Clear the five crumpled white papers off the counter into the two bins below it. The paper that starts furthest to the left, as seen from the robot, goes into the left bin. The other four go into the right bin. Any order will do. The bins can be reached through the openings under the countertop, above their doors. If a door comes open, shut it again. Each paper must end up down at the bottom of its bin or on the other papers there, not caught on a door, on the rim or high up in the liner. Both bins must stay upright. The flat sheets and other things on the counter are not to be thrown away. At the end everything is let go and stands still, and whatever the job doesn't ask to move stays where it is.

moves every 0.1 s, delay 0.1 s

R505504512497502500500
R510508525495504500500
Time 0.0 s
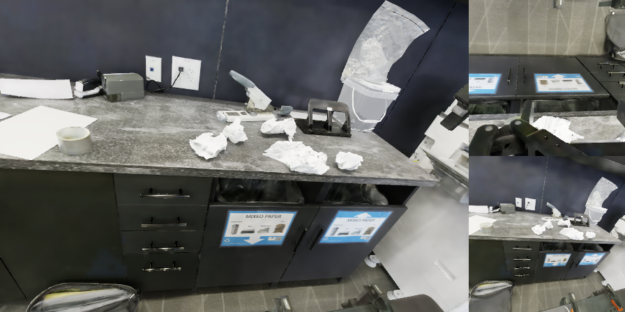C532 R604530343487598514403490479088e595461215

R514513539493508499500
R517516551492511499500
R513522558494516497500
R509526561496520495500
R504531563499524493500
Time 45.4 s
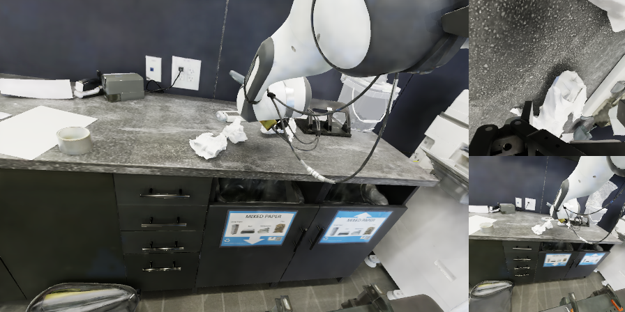C532 R548585456516578560432464564088e539488315

R508528536503498498500
R504532537504498498500
R502532535504497497500
R501531533504497497500
R501527530504498497500
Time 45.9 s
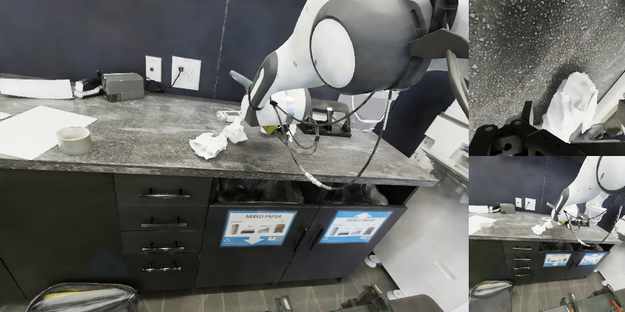C532 R552593463514579560433463564088e544494322

R501523528503498497500
R500520525503498498500
R499518522503499498500
R499516518502499498500
R499515515
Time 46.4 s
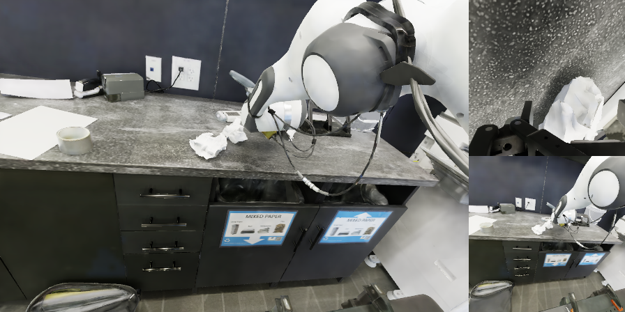C532 R553599469515578561432463563088e545502327

R498513512
R498511510
R498510508
R498510507
R499509506
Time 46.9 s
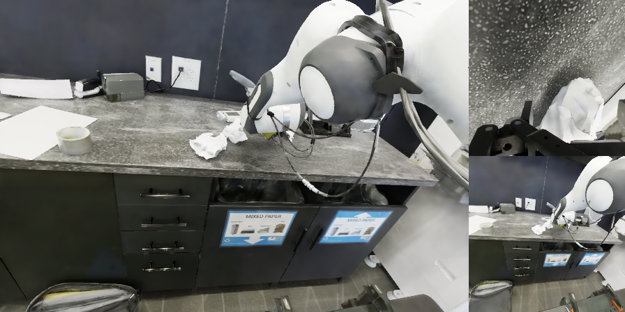C532 R553600471515577562431463562088e546505328

R500507505
R501503503
R501499502
R501497501
R501497500
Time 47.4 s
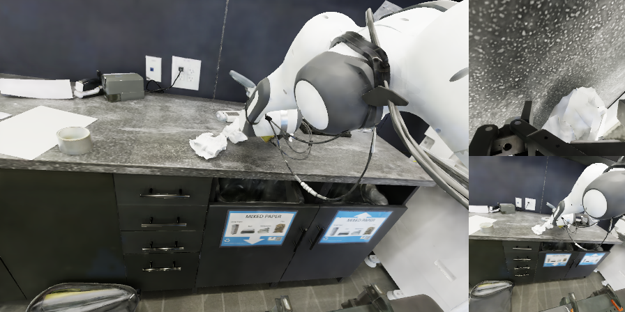C532 R553603472515577562431464562088e546508329

R501498498
R500499497
R500500497
R500500497
R500500497
R500500497
R500500497
R501500497
R501500498
R501500498
hold
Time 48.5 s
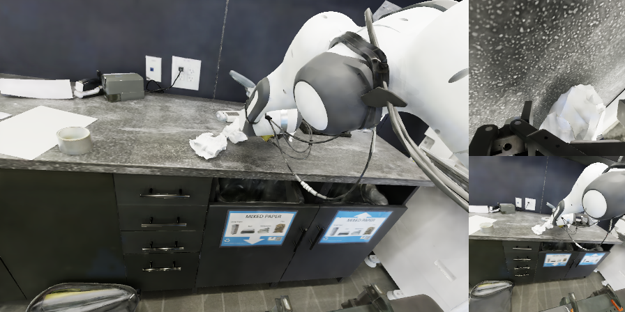C532 R553602472516577562431464562088e545508329

hold
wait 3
R500498500500500501460
R500498500500500501460
R500499500500500501460
R500499499500500500460
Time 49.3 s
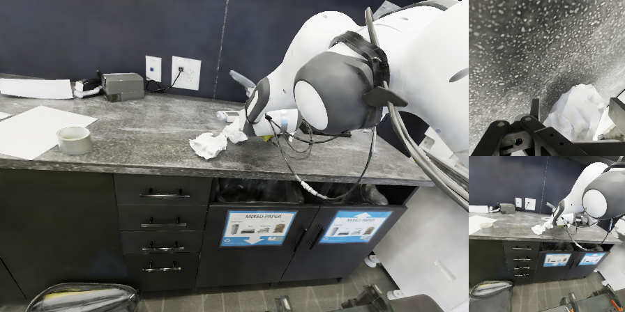C532 R553602472516577562431464562074e545508329

R499500499500499500460
R499501500500499500460
R499501500500499500460
R499502500500499500460
R499502500500499500460
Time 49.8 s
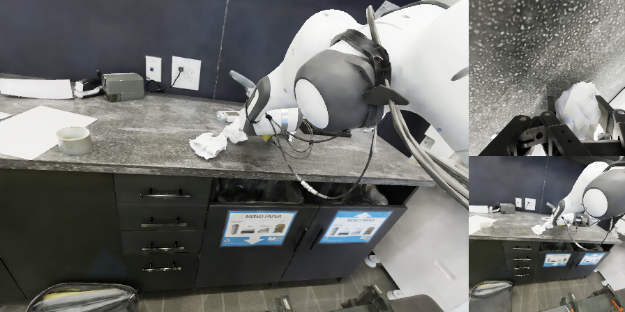C532 R553602472516577562431463563045e545508329

R499502500500499500460
hold
hold
hold
hold
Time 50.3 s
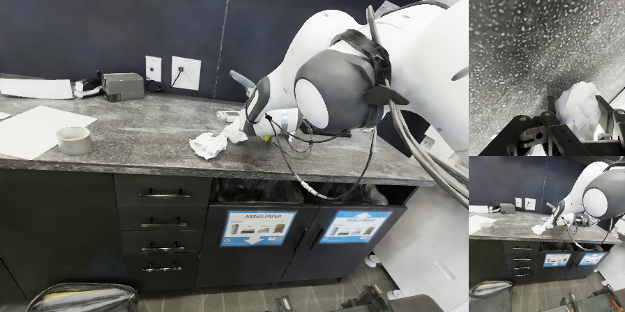C532 R553602472515577562431463562045e545508329

R500495500
R500488500
R500480500
R501474500
R502471499
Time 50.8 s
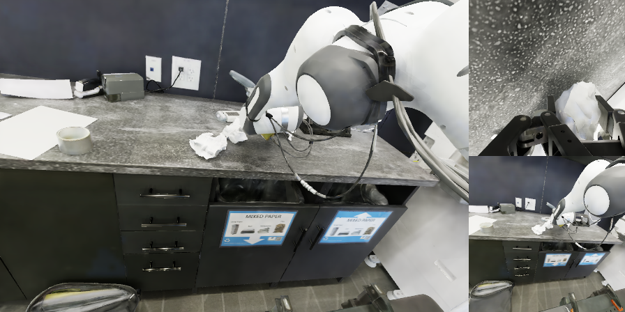C532 R553600472514577563431463561045e546506328

R502472498
R502481497
R503488496
R504494496
R504497497
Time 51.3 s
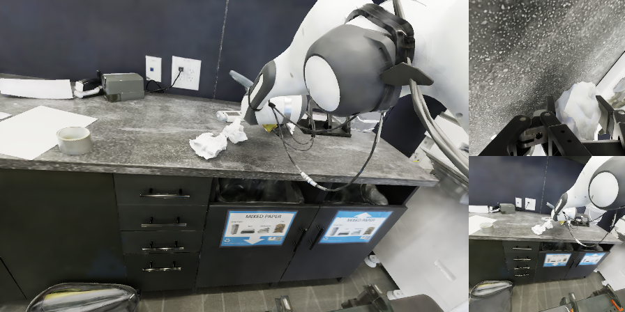C532 R552593473513576563431461561046e546502327

R504497498
R504496499
R504495499
R503496500
R502497500
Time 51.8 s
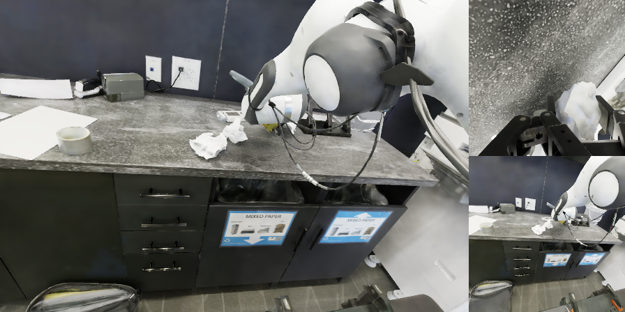C532 R553592472514577562430463561046e546501327

hold
hold
hold
hold
hold
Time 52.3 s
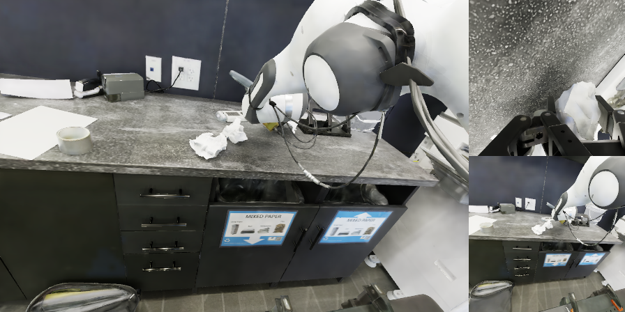C532 R553592472515577562430464562045e546501326

hold
R505498487496498499490
R510495474491496497490
R520492462487493496490
R526488455485491496490
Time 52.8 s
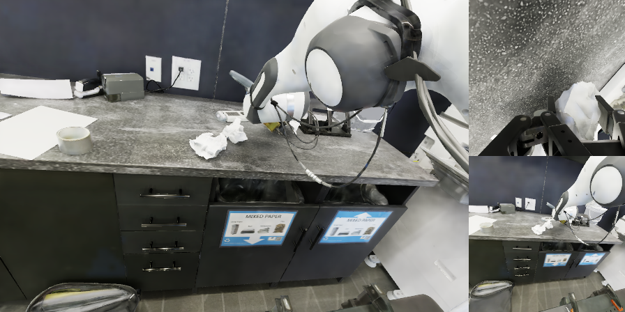C532 R555592469516579559429467563045e546498325

R536486452485488497490
R541486450486487498490
R550487448488485500490
R556487447490484501490
R561486445492484501490
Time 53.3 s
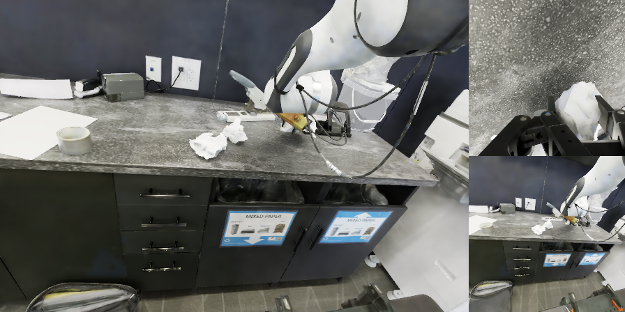C532 R569589455516586548422481560045e553484321

R563483444494484502490
R562481442497485502490
R560481441499485502490
R557481438501487501490
R555481436502488501490
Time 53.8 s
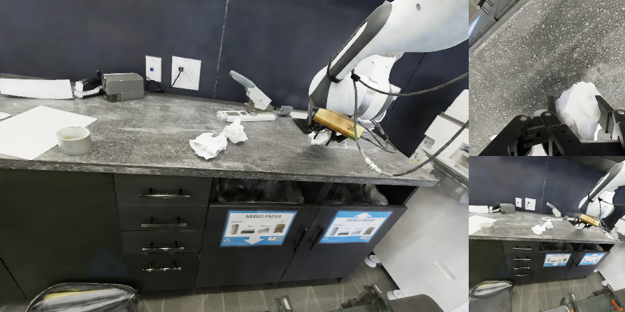C532 R597586433507592539413487548045e574466312

R554482434503490501490
R553483433504491500490
R554485432504492499490
R554487431504493499490
R555491432504493498490
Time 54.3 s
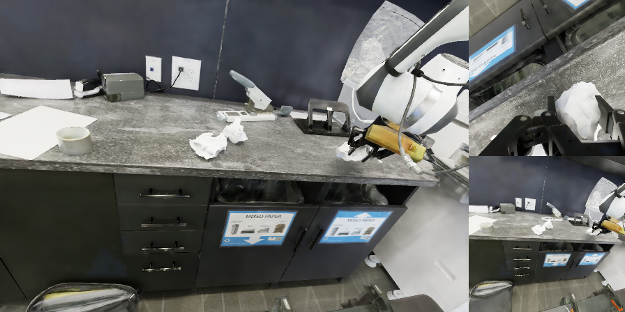C532 R617584407501592538409486538045e587456297

R556494433505493498490
R556502436505494497490
R556509438504494498490
R552521448503494498490
R551531457502494498490
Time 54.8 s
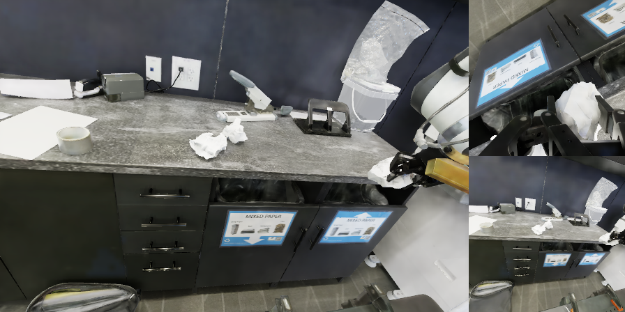C532 R635586383499592540406485532045e593451285

R549547473502495499490
R549562485502495499490
R546576505502495500490
R546586521503495500490
R541589540505496501490e547568583
